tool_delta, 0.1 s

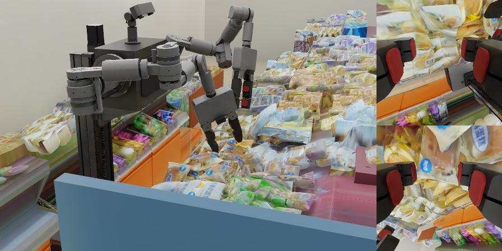R 172 777 1894, 26 90 34, -92 34 -21, 104. L 259 672 2129, -9 96 -25, -58 -26 -78, 106. Camera 880, 0 34 94, 100 0 0

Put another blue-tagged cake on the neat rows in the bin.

R502500500497499502501 L499504504500498500499
